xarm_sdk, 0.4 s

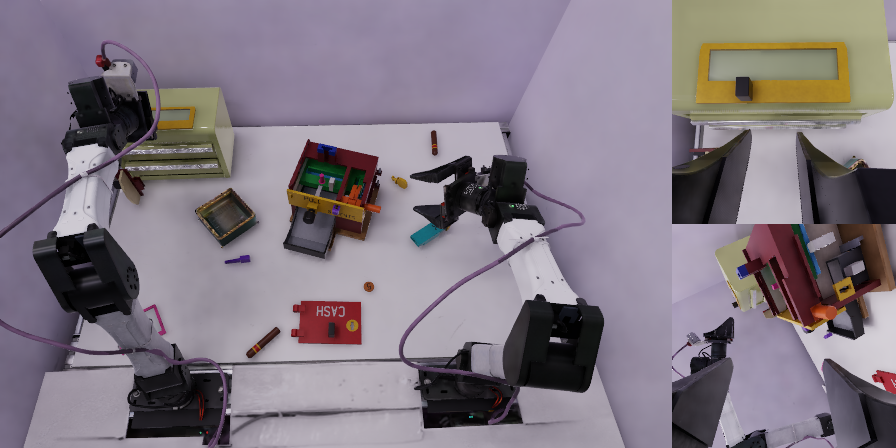R 354 -213 223, 66 57 -49, -48 -18 -86, 75. L 531 393 260, 87 0 -50, -1 -100 0, 37. Camera -156 -6 958, 51 -3 -86, -4 -100 1
right.set_servo_cartesian([354.4, -212.8, 223.3, -119.5, 9.0, -54.1])
right.set_gripper_position(731)
left.set_servo_cartesian([530.8, 392.5, 260.3, -179.4, -60.1, -0.8])
left.set_gripper_position(364)

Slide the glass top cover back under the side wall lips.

right.set_servo_cartesian([354.6, -212.9, 223.3, -119.5, 8.9, -54.2])
left.set_servo_cartesian([544.5, 415.7, 257.5, -180.1, -60.7, 0.2])
left.set_gripper_position(368)
